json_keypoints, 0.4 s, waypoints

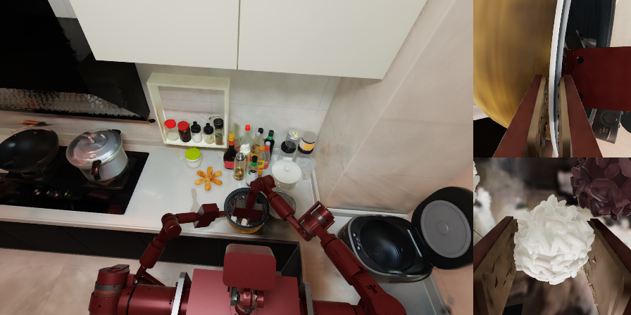R 447 -4 50, -16 12 -98, 2 -99 -12, 30. L 441 100 136, 38 -82 -42, 18 -38 91, 4. Camera -95 33 1224, 64 2 -77, 7 -100 3
{"right": {"points": [466.7, -17.7, 167.3, 446.8, 20.9, 52.7, 447.9, -28.7, 46.7]}, "left": {"points": [395.3, 199.1, 186.4, 443.6, 95.8, 147.1, 439.1, 105.1, 124.9]}}

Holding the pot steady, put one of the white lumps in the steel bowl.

{"right": {"points": [528.1, -100.0, 287.2, 516.3, -62.9, 171.3, 519.3, -109.3, 165.7]}, "left": {"points": [395.3, 199.1, 186.4, 443.2, 96.7, 145.1, 439.5, 104.2, 126.9]}}
